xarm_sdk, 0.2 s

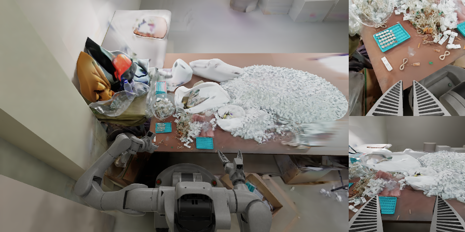R 349 -260 198, 92 0 -39, 0 -100 -1, 119. L 430 233 100, 40 -21 -89, -49 -87 -1, 20. Camera -131 50 1296, 57 3 -82, 2 -100 -3
right.set_servo_cartesian([349.0, -259.8, 198.3, -179.2, -67.3, -0.9])
right.set_gripper_position(841)
left.set_servo_cartesian([430.5, 232.5, 99.7, -179.1, -27.0, -29.6])
left.set_gripper_position(144)

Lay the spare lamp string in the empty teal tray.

right.set_gripper_position(845)
left.set_servo_cartesian([461.2, 237.4, 100.0, -176.8, -21.3, -36.7])
left.set_gripper_position(149)
